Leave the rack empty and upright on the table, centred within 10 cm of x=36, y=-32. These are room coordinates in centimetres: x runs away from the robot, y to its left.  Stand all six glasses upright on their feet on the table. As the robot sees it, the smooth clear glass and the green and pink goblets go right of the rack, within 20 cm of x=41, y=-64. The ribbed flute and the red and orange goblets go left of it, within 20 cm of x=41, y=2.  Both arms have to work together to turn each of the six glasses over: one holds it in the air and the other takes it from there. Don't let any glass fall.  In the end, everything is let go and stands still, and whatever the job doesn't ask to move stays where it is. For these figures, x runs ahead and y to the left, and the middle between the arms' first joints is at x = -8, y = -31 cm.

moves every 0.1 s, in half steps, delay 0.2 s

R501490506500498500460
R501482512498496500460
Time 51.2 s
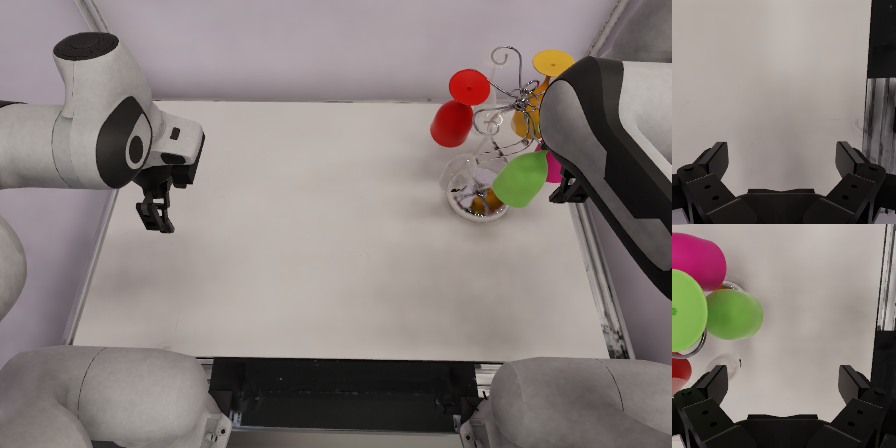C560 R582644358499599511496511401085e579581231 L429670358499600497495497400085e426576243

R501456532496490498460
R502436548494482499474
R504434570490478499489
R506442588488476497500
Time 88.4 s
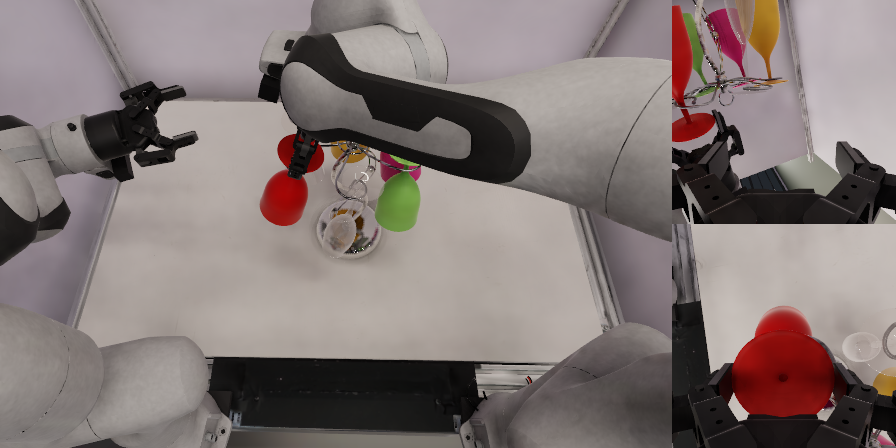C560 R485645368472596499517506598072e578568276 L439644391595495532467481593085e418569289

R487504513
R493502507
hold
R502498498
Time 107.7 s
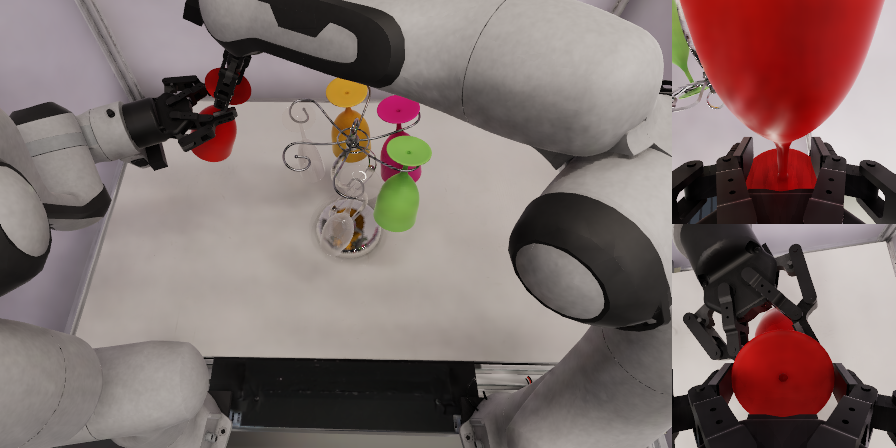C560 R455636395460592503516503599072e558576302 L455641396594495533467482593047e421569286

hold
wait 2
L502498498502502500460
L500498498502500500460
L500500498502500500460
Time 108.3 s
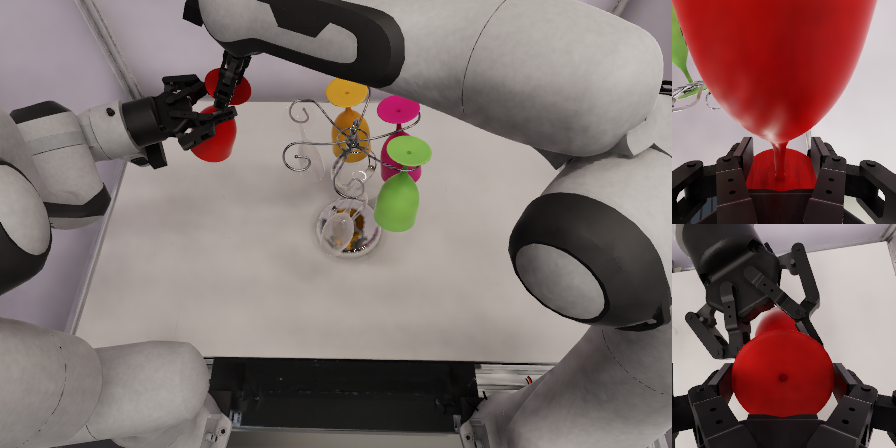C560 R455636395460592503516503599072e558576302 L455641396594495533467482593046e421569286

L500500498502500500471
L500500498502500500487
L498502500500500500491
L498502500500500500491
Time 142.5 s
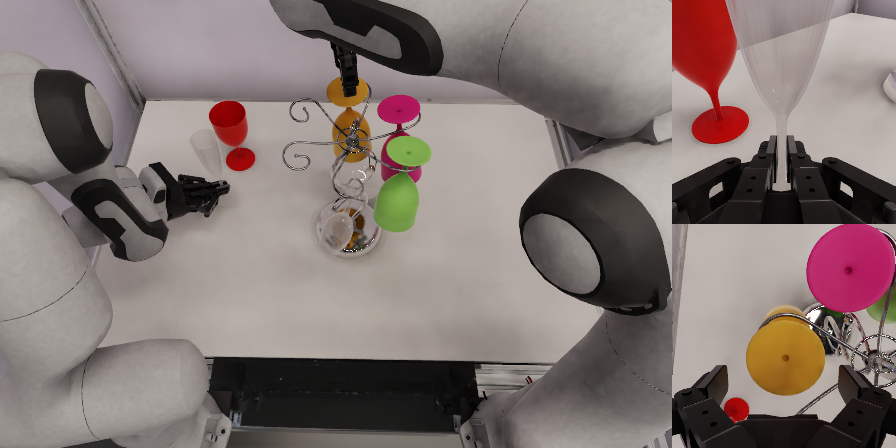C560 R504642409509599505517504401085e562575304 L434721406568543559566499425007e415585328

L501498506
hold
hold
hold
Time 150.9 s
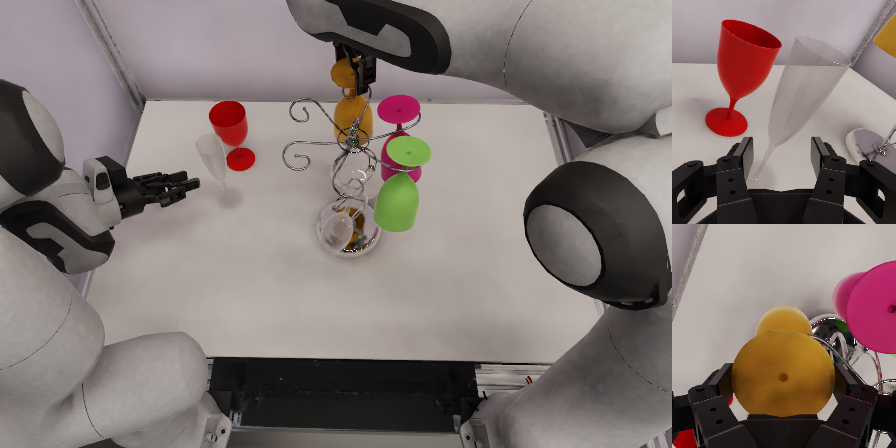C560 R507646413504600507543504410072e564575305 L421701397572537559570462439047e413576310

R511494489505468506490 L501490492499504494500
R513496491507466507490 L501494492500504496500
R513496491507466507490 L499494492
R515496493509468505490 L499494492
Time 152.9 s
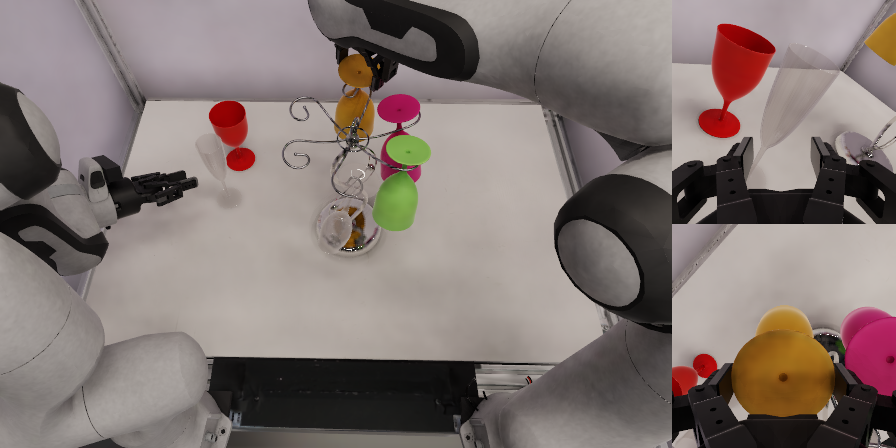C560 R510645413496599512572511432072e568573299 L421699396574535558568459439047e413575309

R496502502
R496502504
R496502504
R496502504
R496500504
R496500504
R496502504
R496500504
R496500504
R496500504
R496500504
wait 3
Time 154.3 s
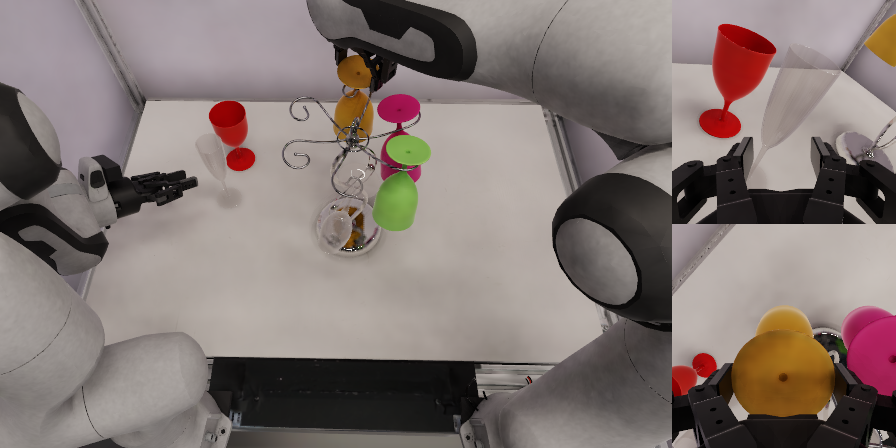C560 R509645413496599511572511432072e568573300 L421699396574535558568459439047e413575309

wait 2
R502498498
R506500495 L502494498495500494500
R510500495 L504488498489498491500
R515500493 L510470497478496482500
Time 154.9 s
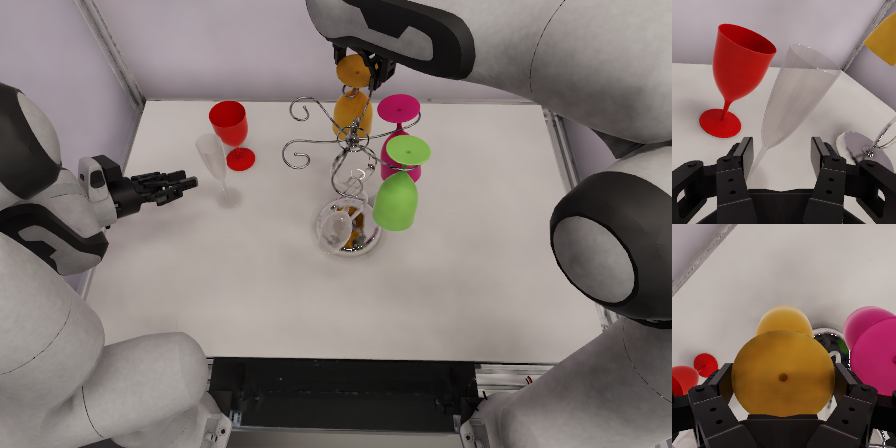C560 R509645413496599512572511432072e567573300 L421699396574535558568459439047e413575309

R519500490 L514452497471494473500
R525500486 L518434496467494467500
R528500481 L520424494464494463500
R528500477 L519420492464492463500
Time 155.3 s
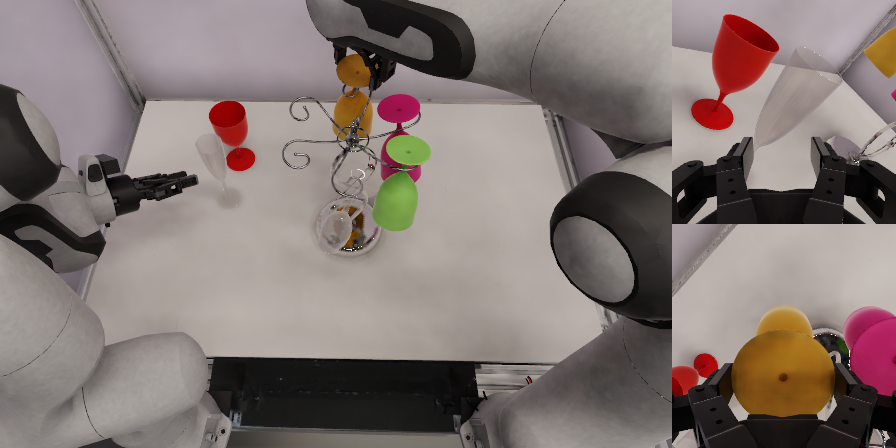C560 R509645414496599512572511432072e568573300 L422697396576536555564445447047e413575307

R528498473 L521422492462492463500
R526498474 L521424490462492463500
R524496474 L523424488462492461500
R524494476 L521426488462492461500
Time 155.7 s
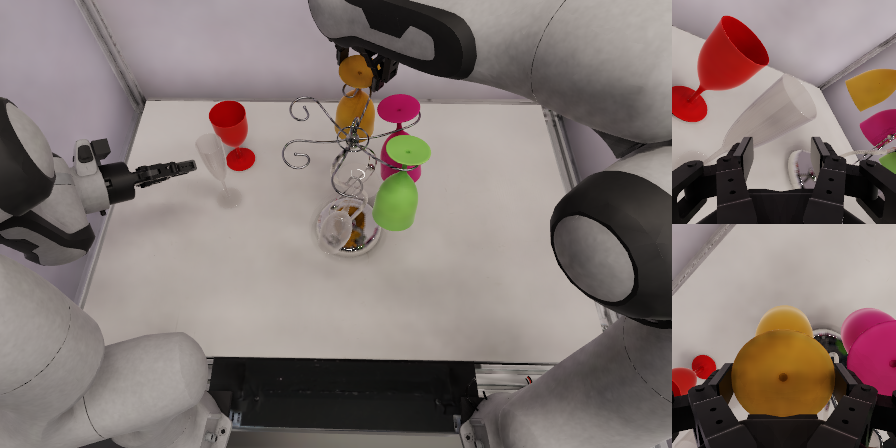C560 R510646414497599511572510431072e568573300 L424687396580533551554424463047e415572302

R522494478 L521426488462492461500
R522496478 L521428486462494461500
R520496480 L521426486462494461500
R515498485 L521426486462494461500
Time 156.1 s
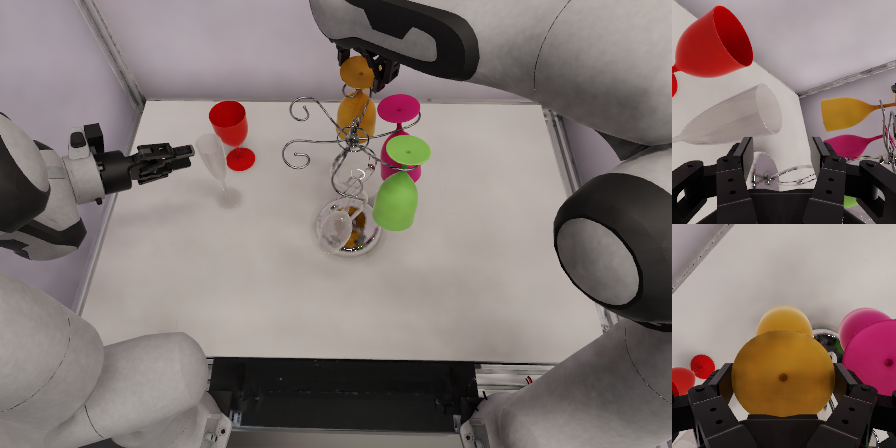C560 R511645413497599511572510432072e568572299 L427678395583528548539410484047e416571297

R507500491 L519426486462494463500
L519426486462494463500
R494504505 L517432486465494467500
R495504509 L515444487474494474500
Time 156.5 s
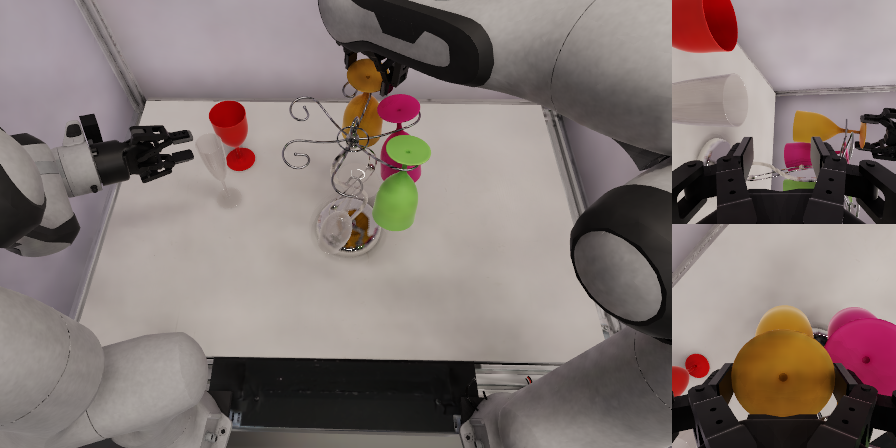C560 R514644410497599511572510432072e570571296 L430669395586522546521402506047e417570293

R495504509 L513452487480496478500
R495502509 L513458485482496480500
R495502507 L515462485484496479500
R495502507 L513464485486496481500
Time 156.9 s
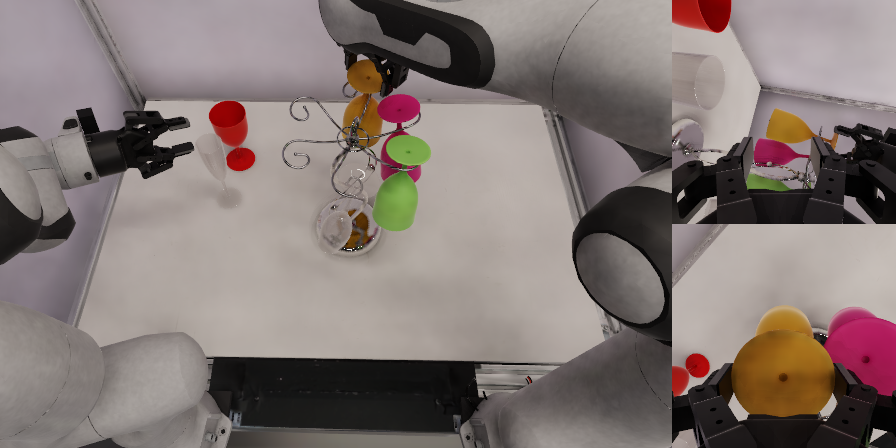C560 R514645410496599511572510432072e570571295 L431662395587518545509403522047e419569289

R495504507 L513466485490496483500
R497504506 L511466485491496485500
R497504506 L511466487491494485500
R496502504 L511466487493494485500
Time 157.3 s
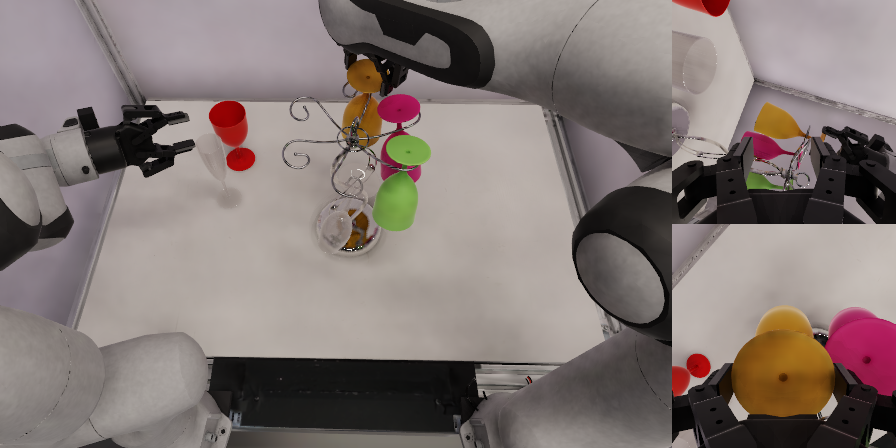C560 R514645410496599512572511432072e570571295 L432659394588516544501405531047e419569288

R496500504 L509472487497496488500
R496498504 L509476489501496490500
R496496504 L507480489503496492500
R498496502 L507482491503496494500
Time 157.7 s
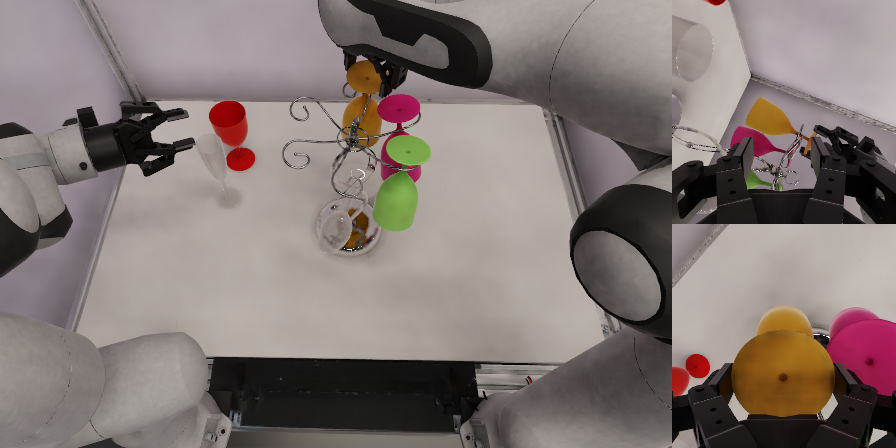C560 R513645410496599511572510432072e570571296 L433657394589515544498407536047e419569286

L505482491503496494500
L505482491505496493500
L505484491503496494500
L503488494504496496500
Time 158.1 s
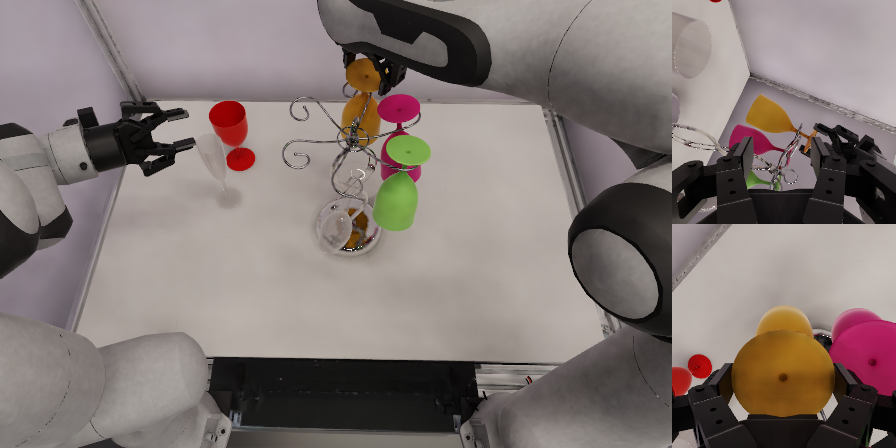C560 R513645411496599512572511432072e570571296 L433656393589514544497407536047e420569286

L500494496
hold
hold
L496504502
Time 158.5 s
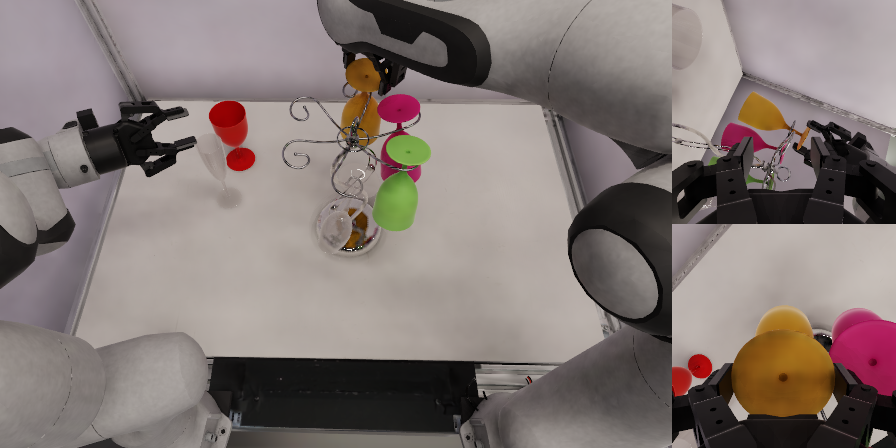C560 R513645411496599512572511432072e570572296 L434654392588511546494407535047e420568283

L496504502
L496504502
L498504502
L498504502
L500504502
L500504502
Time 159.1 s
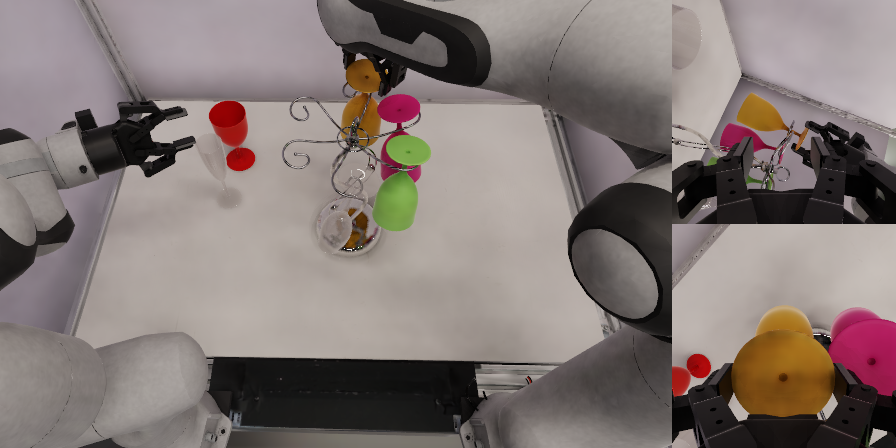C560 R513645410496599511572510432072e570572296 L434654392588511546493407535047e420568283

L500504502
L500504502
L500504502
L500504502
L500504502
L500504502
L500504502
R501498494 L500504502
R501498488 L500504502
R500496476 L498502502
R499494466
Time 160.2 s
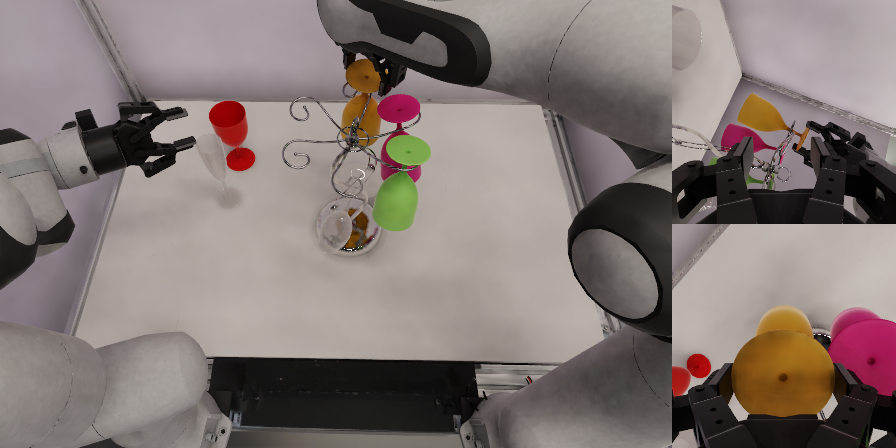C560 R513645410496599511572510432072e570571296 L434655392588511546494406535047e420568283

R496494456
R493494450 L498498502
R498494454 L500496502
R498496454 L500498502
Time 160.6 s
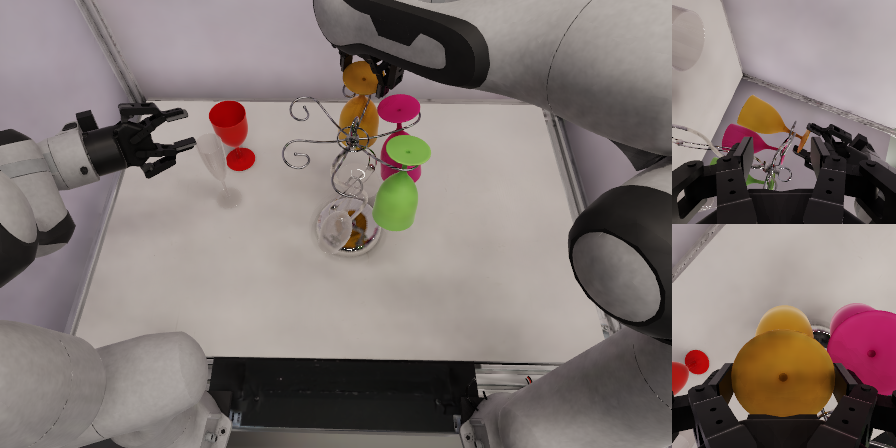C560 R512645409496599511573510433072e570571296 L434655392588511546494406535047e420568284

R498498458
R498498460
R497500462
R497500462
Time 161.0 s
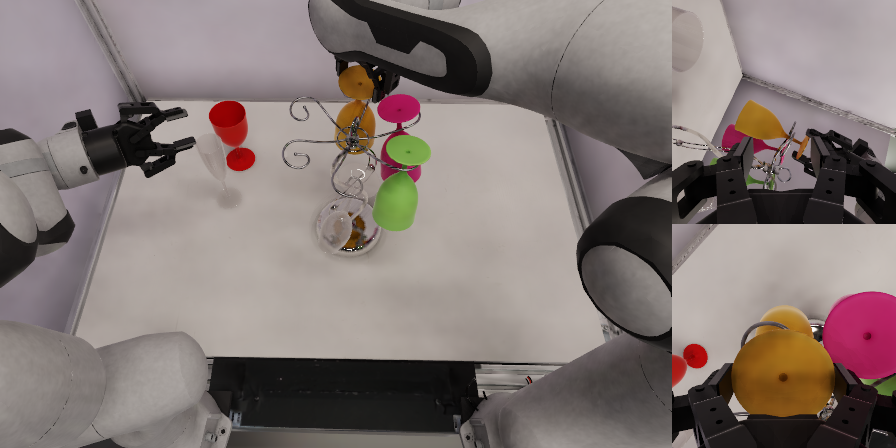C560 R510644405496599511573510433072e570571294 L434655392588511546494406534047e420568284

R497500462
R499498466
R503498470
R506498475
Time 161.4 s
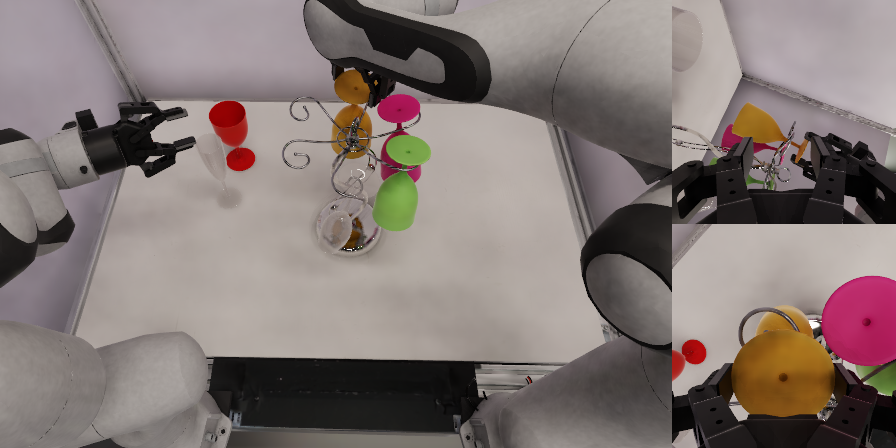C560 R508644403496599510573510433072e570571292 L434655392588511546494406534047e420568284

R508498477
R508500479
R508500479
R506500481
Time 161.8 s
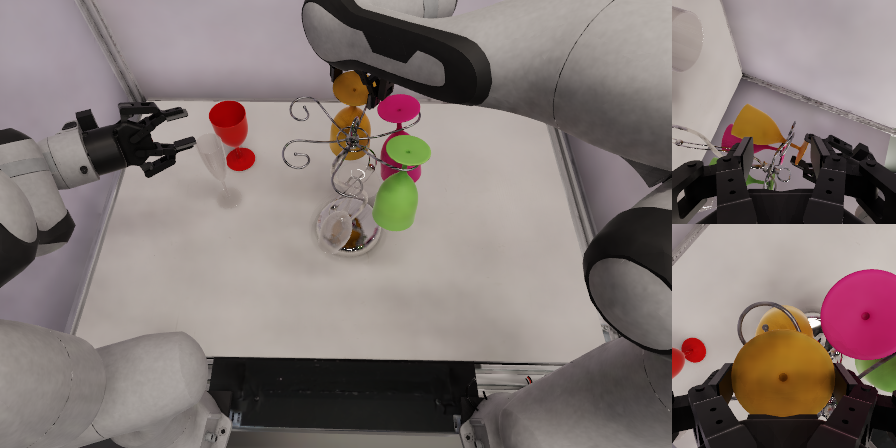C560 R508644402496599510573510433072e570570292 L434655392588511546494406535047e420568284

R505498488
R504498496
R502500504
R501502508
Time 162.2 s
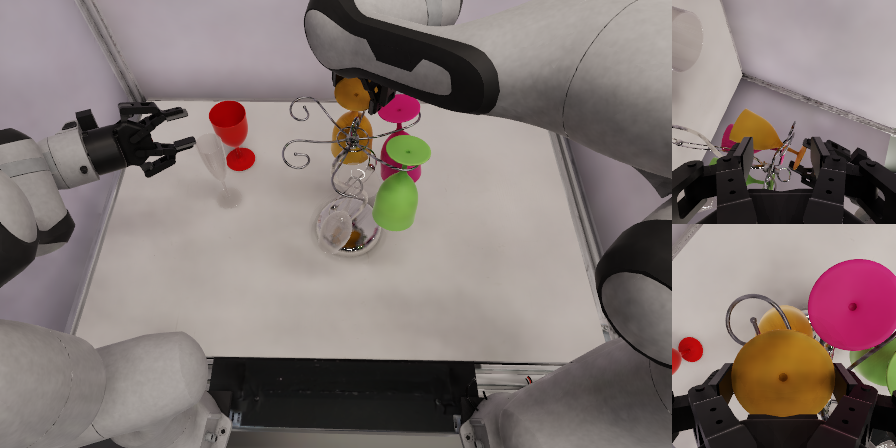C560 R508644399497599511572510432072e572570289 L434655392588511546494406535047e420569284

R501504510
R499502508
R499502506
R497502506
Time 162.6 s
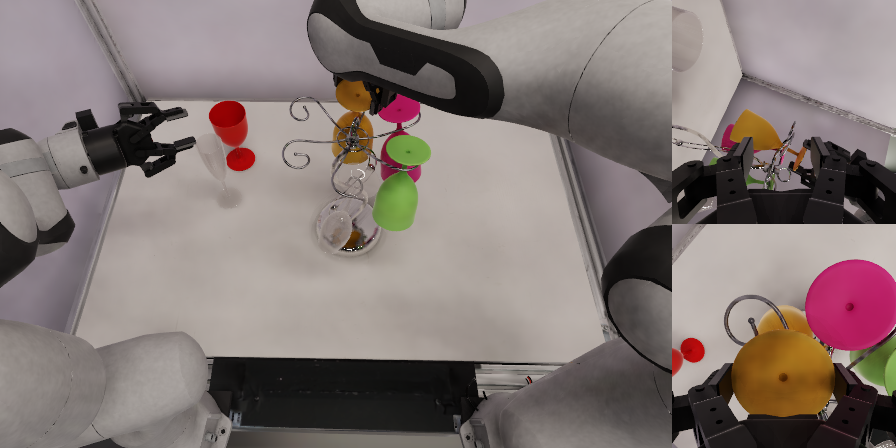C560 R509644398496599511572511431072e572569288 L434655392588511546494406535047e420569284

R497502506
R497502506
R499502506
R499502506
R499502506
R499502506
R499500506
R498498504
R498496504
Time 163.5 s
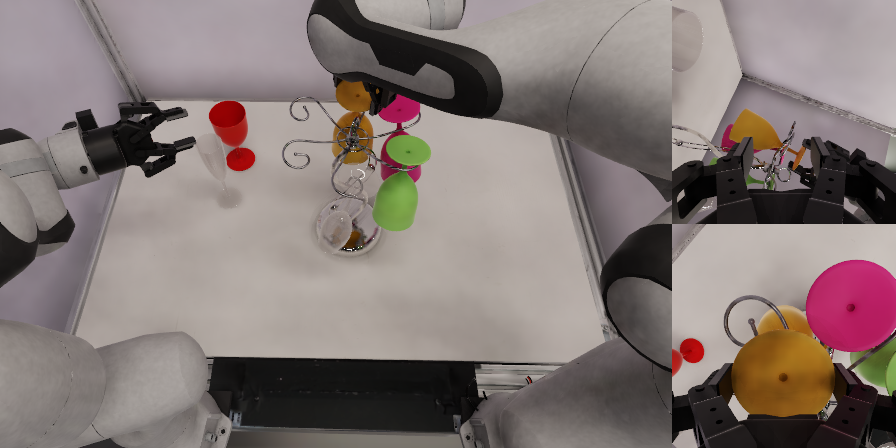C560 R509645399496599511572511431072e572570288 L434655392588511546494406535047e420569284

hold
hold
hold
hold
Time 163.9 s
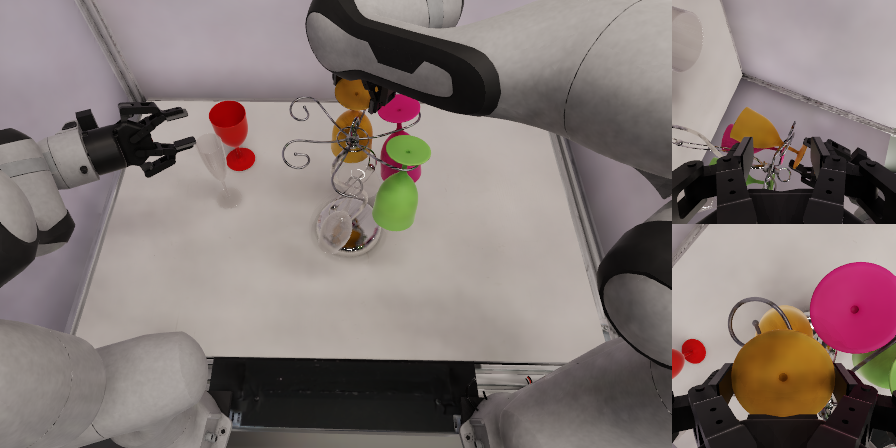C560 R508644400496599512572511432072e572570289 L434655392588511546494406535047e420569284

hold
R494502501
R484502505
R473500511
R463500515
R456500520
R454500524
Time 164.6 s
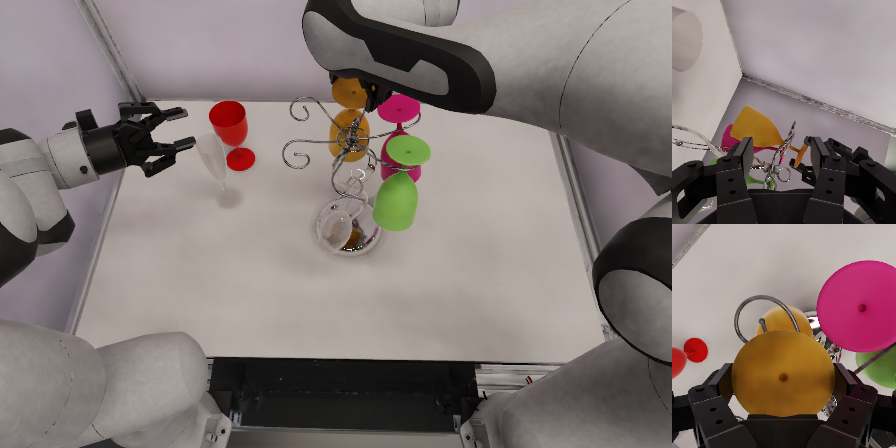C560 R506644400496599512573511432072e571570290 L434655392588511546494406535047e420569284

R453500532
R455500538
R469500553 L500496500494502497500
R482498564 L502494500487502493500
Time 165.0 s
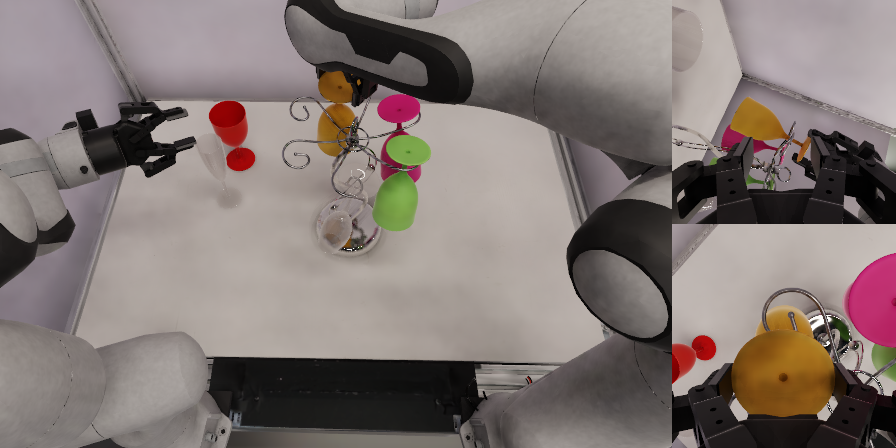C560 R500644404496599512573511433072e568572296 L434655392588511546494406535047e420569284

R497498579 L504490500474504484500
R510496589 L506486497464504479500
R485492580497502506490 L508486497456506476500
R454486566495498514490 L508486495453508474500
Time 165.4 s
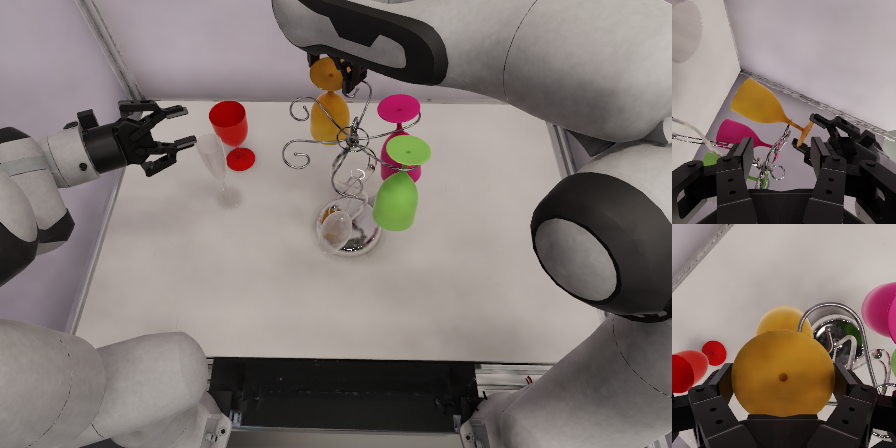C560 R498645413497599512572511432072e564575303 L434653392589509545489409541047e420569284

R448486541495498514490 L506492495464508483500
R428484509494496519490 L503496494468508485500
R416480484492496523490 L503498492471508487500
R403476467490494525490 L503496490468508485500
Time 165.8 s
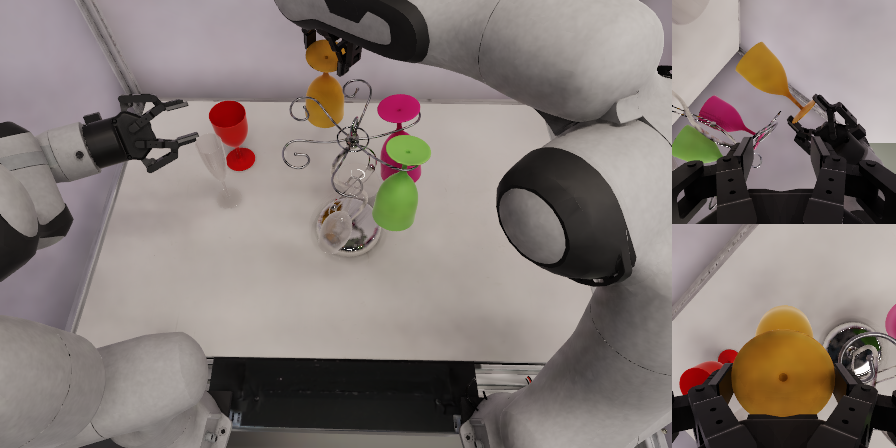C560 R494644423494599512571513431072e560579311 L436650393591506542479421557047e420569285

R423478469492496521490 L501500490475506490500
R426478463494498521490 L501498490475508490500
R426480455494498523490 L503496490471508489500
R419480445494500527490 L503494490469508487500
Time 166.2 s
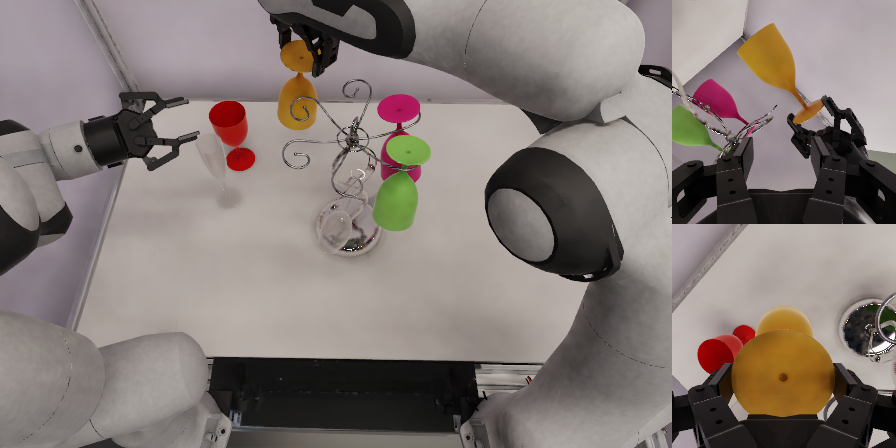C560 R483643420486599510572517433072e558581313 L436649393592504540474431567047e419569287

R436482456496500522490 L501498490475508490500
R441482445496502522490 L501498490475508490500
R442482435494502523490 L503496490473508488500
R437480421494502525490 L503496490469508487500
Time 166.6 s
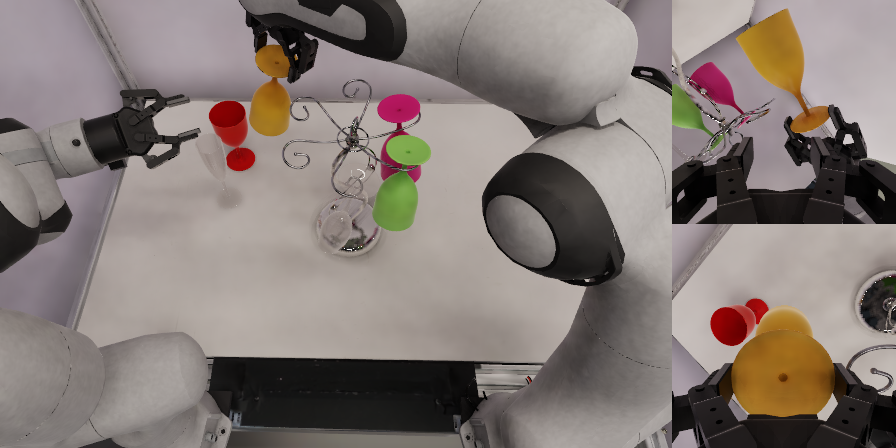C560 R472641415477597507572522434072e557581312 L437648393593501538470441575047e419569287

R455480430496502518490 L501498490475508490500
R457476424496504518490 L501496492473508488500
R456474418496504520490 L503494492468508485500
R461476423496504520490 L503494492468508485500
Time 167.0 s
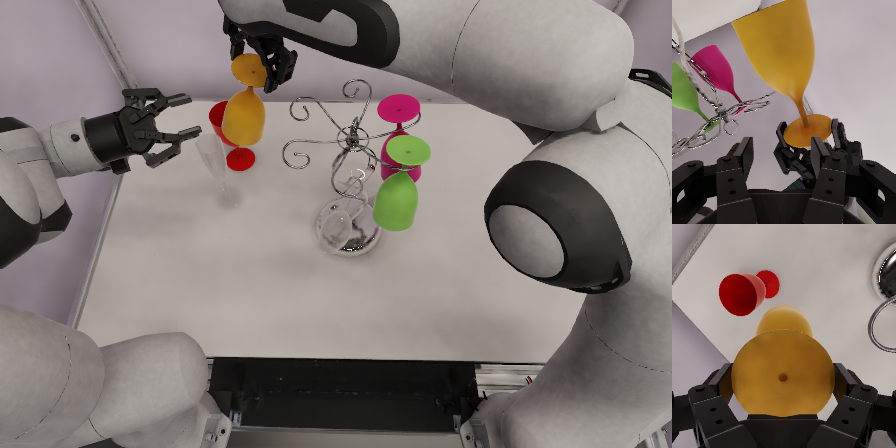C560 R463640408470595505571526435072e557580310 L438647392593499536468453582047e419569288

R470480430496504518490 L516488497466508483500
R478484438497504516490 L530484501464506481500
R492486455497504512490 L547482508470506485500
R501488466499504508490 L555482511481504490500
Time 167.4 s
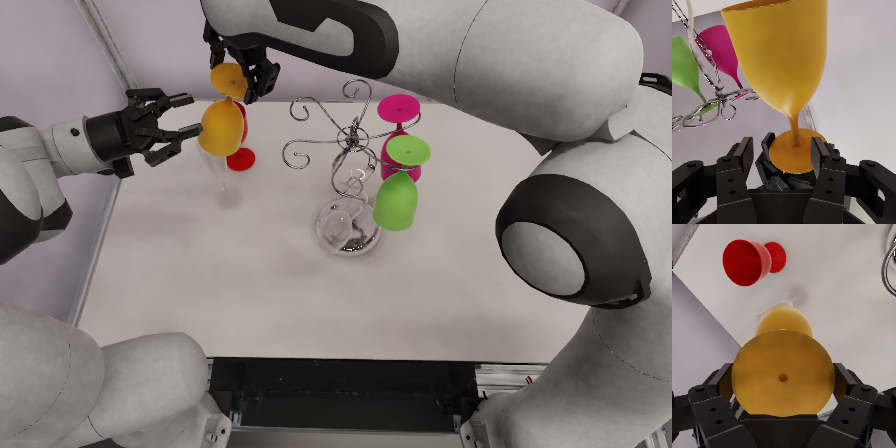C560 R455638400463593503569530435072e557578307 L440645392594496534467469589047e419569289

R506488475499504508490 L545488508488502495500
R506488479499504508490 L537492507492500499500
R504488480499504508490 L529494505494498503500
R506488479499504506490 L524494504496496502500
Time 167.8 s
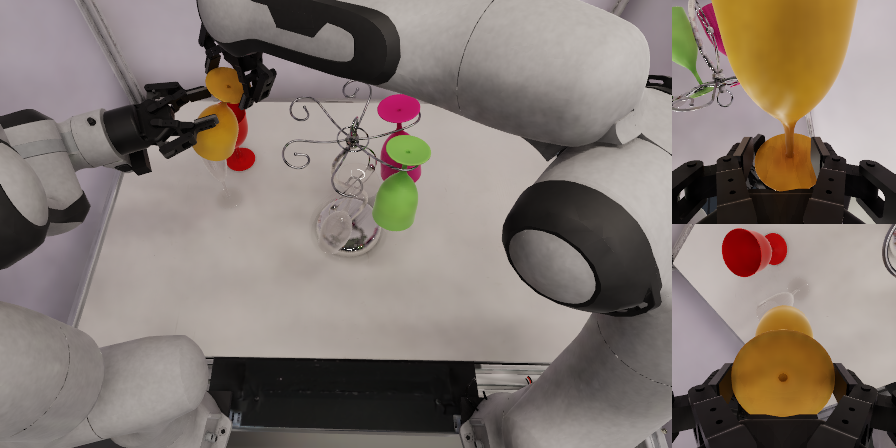C560 R454638397461592503569531435072e558577305 L447643394595493531468480593047e420569290

R508490479 L522492502496496502500
R508496483 L518492498496496502500
R507500489 L516492497496496502500
R504504498 L516492497496496504500
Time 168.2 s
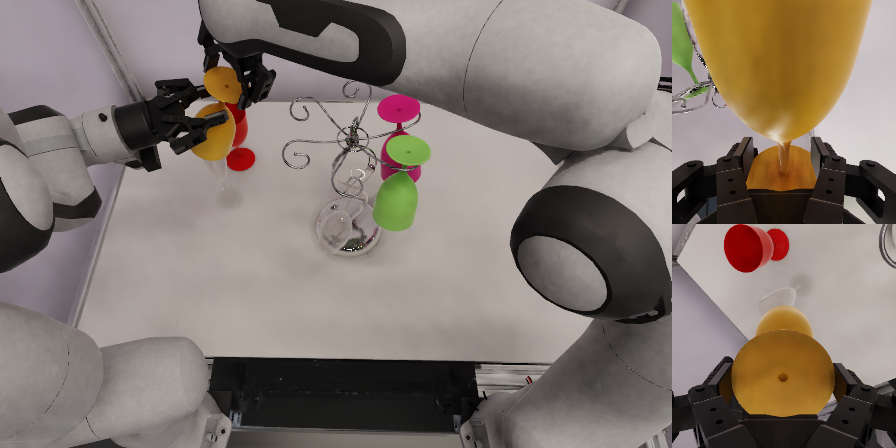C560 R454636395459591504567533434072e559576303 L451642395595493531468480593047e420569290

R500506504 L518492496496496504500
R497504506 L518490496496498504500
R494502505 L513490493496498502500
R492500505 L507490491496496502500
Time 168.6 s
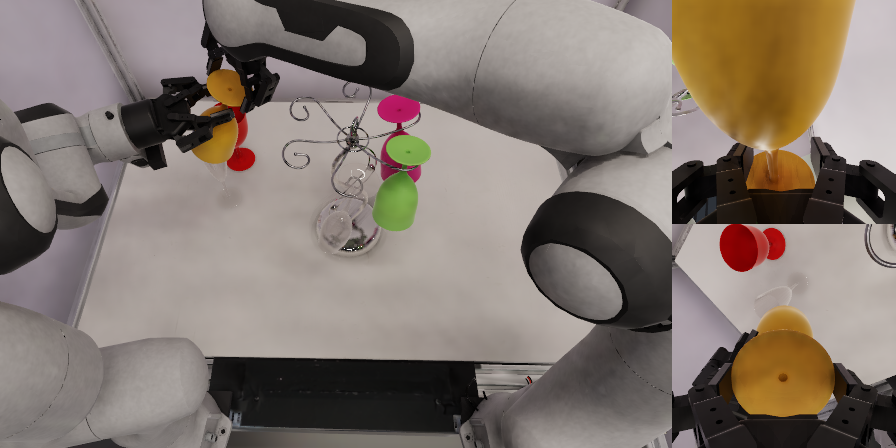C560 R456636394459591504567533433072e560575301 L453642396595493531468480593047e421569291

R492500505 L503490492496496504500
R494500505 L501490492496496504500
R494500505 L501490492496496504500
R495500507 L501490490496496504500
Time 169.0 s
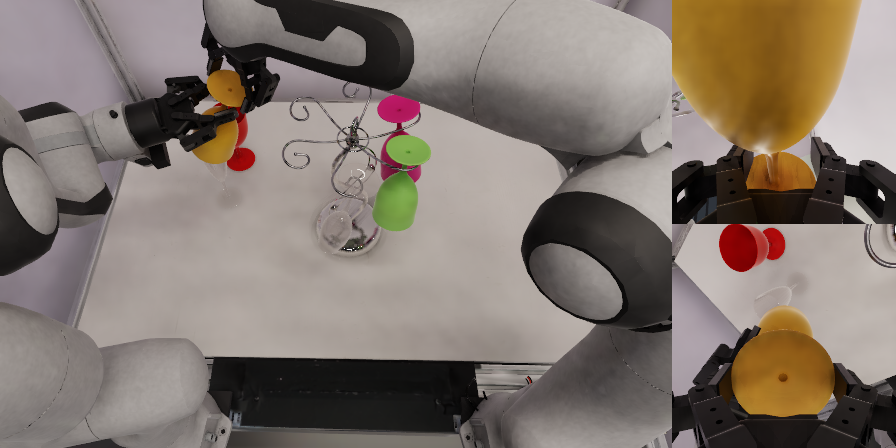C560 R455636394459591504567533433072e560575301 L455642397595492530469480593047e421569290

R495500507 L501490490
R495500507 L503494488
R494500505 L503498490
R496500504 L501502492
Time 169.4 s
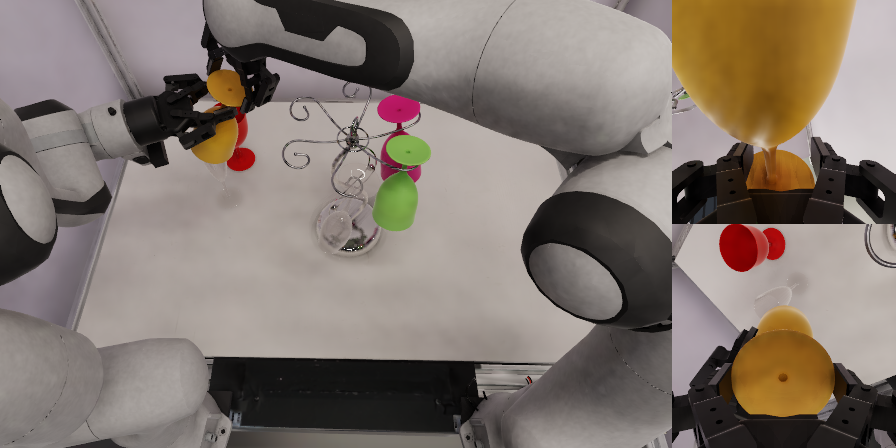C560 R455636394459591504567533433072e560575302 L455641397595494532468481593047e422569288

L500504498
L498504502
L498504504
L498502504
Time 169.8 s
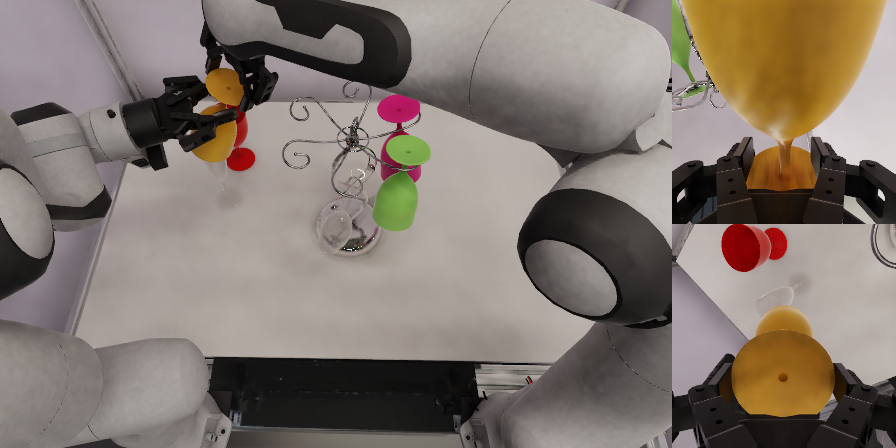C560 R455636395459591504567533433072e560575302 L455641395594495533467481593047e422568285

L498502504
L498502504
L498502504
L498502504
L498502504
L498502504
L498502504
L498502504
L498502504
L498502504
L498502504
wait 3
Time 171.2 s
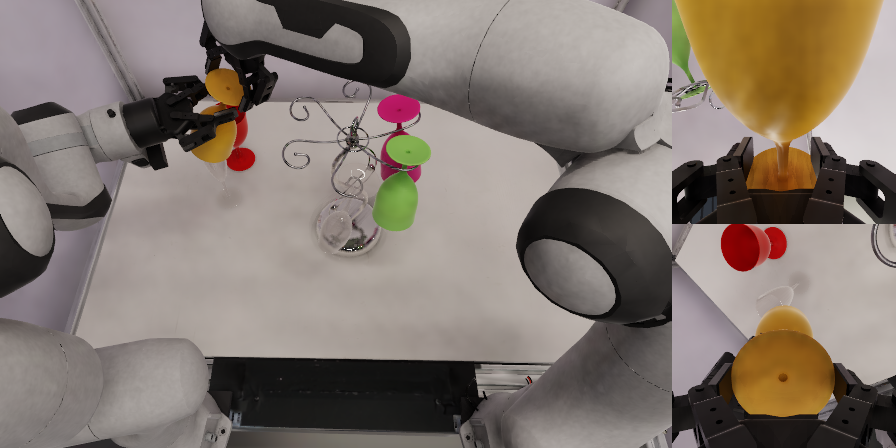C560 R455636395459591503567533433072e560576302 L455641395594495533467481593047e422569286

hold
hold
hold
L502498498500500500460
L502498498500500500460
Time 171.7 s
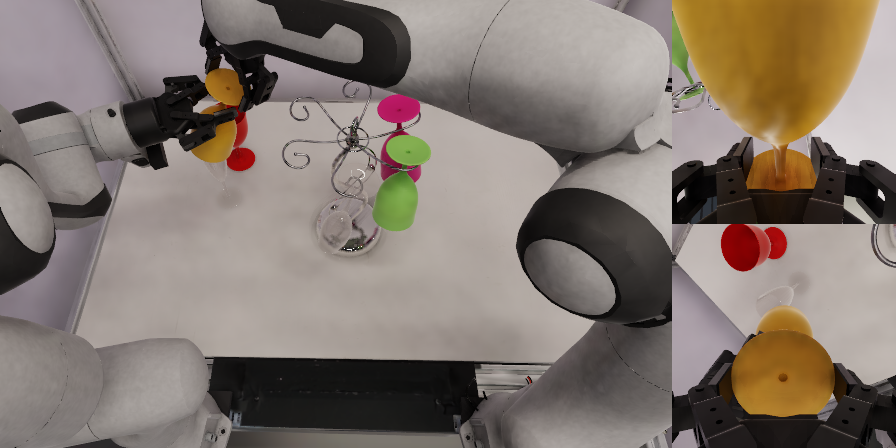C560 R455636395459591503567533433072e560576302 L455641396594495533467482593047e422569287

L500498498500500500460
L500498498500500500471
L500500498500500500487
L500500498500500500490
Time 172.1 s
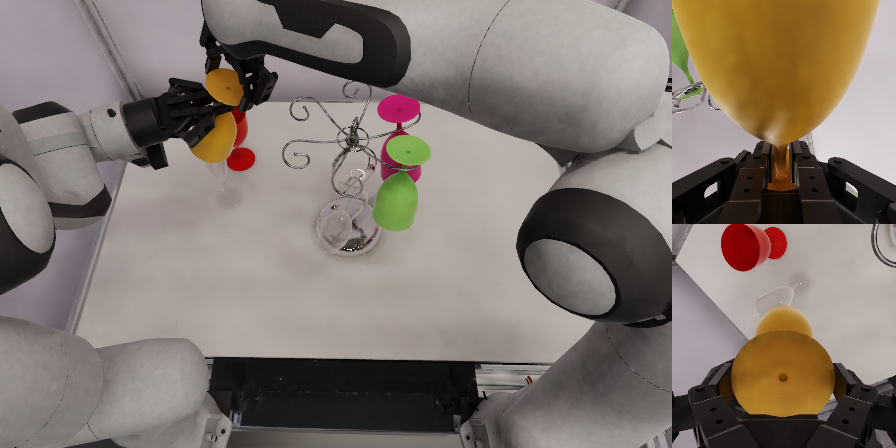C560 R455636395459591503567533433072e560576302 L455641396594495532467482593012e422569287

L500500498500500500490
L500500498500500500490
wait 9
R502502498500500500514
R502502498500500500512
R502502498500500500512
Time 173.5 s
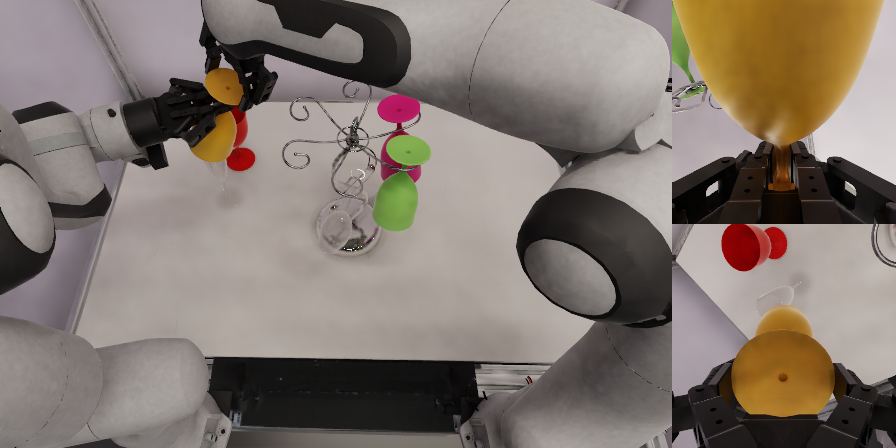C560 R455636395459591503567533433072e560575302 L455641396595495532467482593010e422569287

R502502500500500500509
hold
hold
hold
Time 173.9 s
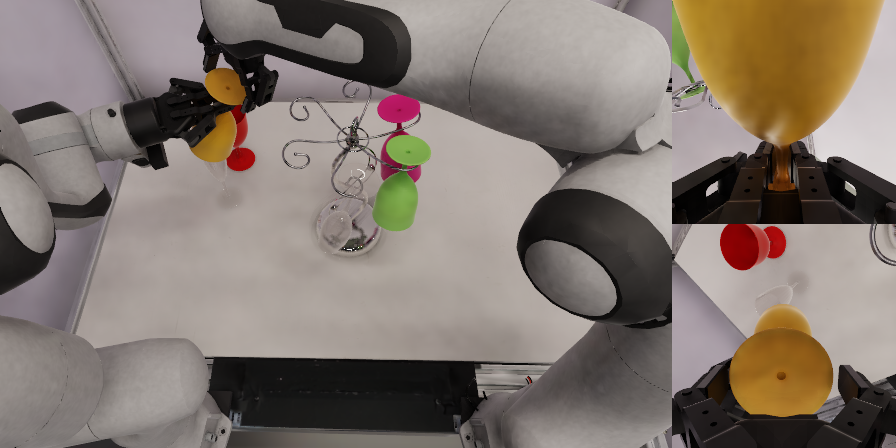C560 R455636394459591503567532433085e560575302 L455641396595495532467482593010e422569287

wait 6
R504486502
R510474499
R534452499498502504500 L492502497506500501490
R556434495497504508500 L483506493511500505490
R596440491492510517500 L465516487523498512490
R627454484488514527500 L448524481534498519490
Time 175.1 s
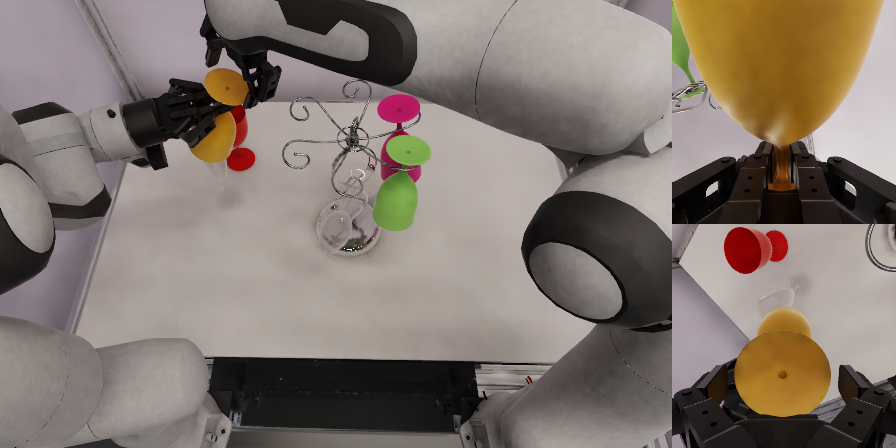C560 R457633395458591505566534433085e561574300 L454641396594495532467481592010e422569287

R651472480487516533500 L450530479553498527490
R663486477487518535500 L458534478566498536490
R660492473487520535500 L476534480574500539490
R652492472489520537500 L488534483578500543490
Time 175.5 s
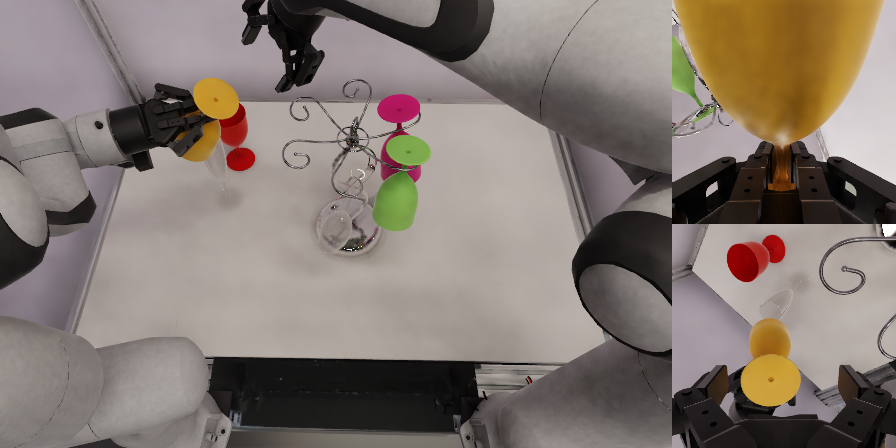C560 R474625396447585504555538426085e569571291 L448645393594499534469460586010e421569286

R644494473488520539500 L495532484579502547490
R640494473488520541500 L496530482579502549490
R638498477486522545500 L496528480581502549490
R639502481486524547500 L498526478581504549490
